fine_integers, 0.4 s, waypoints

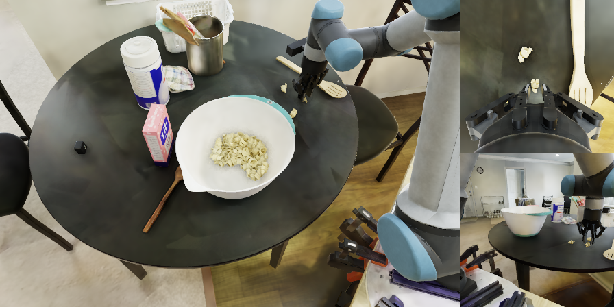R 502 -301 33, 0 0 -100, -36 -93 0, 26. Camera 273 446 732, 34 -47 -82, -81 -58 0
50164,-30126,3319,30883,-5697,39,2621

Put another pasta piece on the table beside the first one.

50893,-21000,14144,30388,-6171,-227,2610
